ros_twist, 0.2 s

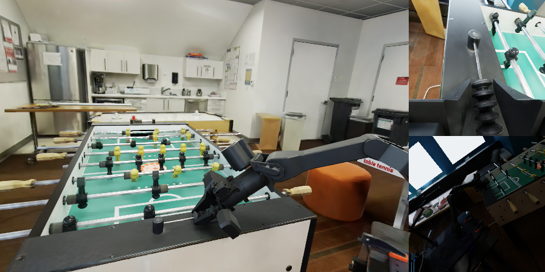R 560 209 139, 59 50 -63, 75 -62 21, 31. Camera 254 598 478, 59 -77 -24, -78 -62 6

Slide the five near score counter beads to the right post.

twist: {linear: {x: 0.003, y: 0.008, z: 0.004}, angular: {x: 0.01, y: -0.05, z: 0.00}}
gripper: {position: 0.030}
